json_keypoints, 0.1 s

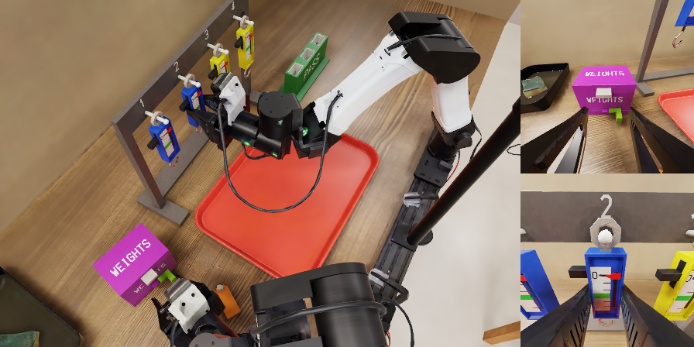R 467 57 228, 100 2 -1, 2 -100 1, 36. L 338 355 93, 96 -19 -22, -20 -98 0, 53. Camera 110 415 794, 26 -44 -86, -86 -51 0
{"right": {"points": [347.0, 54.3, 228.3, 466.4, 84.8, 227.4, 467.6, 28.8, 227.9]}, "left": {"points": [223.2, 378.2, 119.4, 330.8, 319.4, 93.2, 345.3, 390.5, 93.6]}}

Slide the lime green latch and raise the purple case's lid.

{"right": {"points": [347.0, 54.4, 228.3, 466.5, 79.5, 227.4, 467.4, 34.0, 227.8]}, "left": {"points": [227.9, 380.8, 120.4, 336.3, 323.1, 95.0, 349.9, 394.9, 94.9]}}
